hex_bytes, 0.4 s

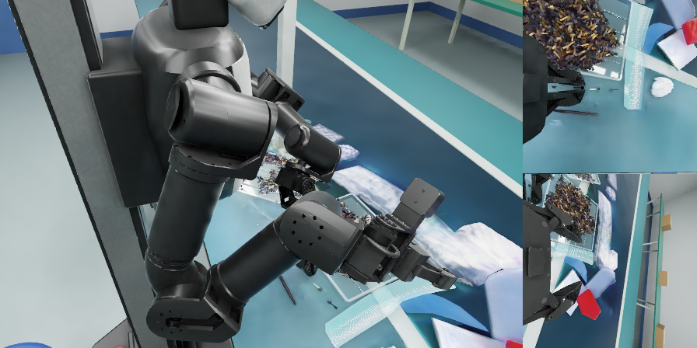R 324 587 490, 66 60 45, 57 -1 -82, 92. L 126 789 612, 20 93 -30, -84 0 -55, 6. Camera 812, 0 61 79, 100 0 0

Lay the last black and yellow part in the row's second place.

80080080080080080000080A7F67F7807808800C63
